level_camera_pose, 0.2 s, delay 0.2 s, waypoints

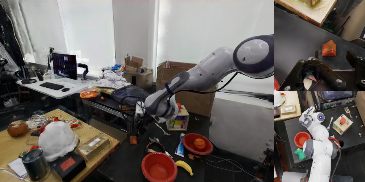R 3 565 683, -53 85 4, 5 -1 100, 67. Camera 653, 0 38 92, 100 0 0
R501641421447585504505499600067

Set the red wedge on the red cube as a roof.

R501645422447585504508500600068
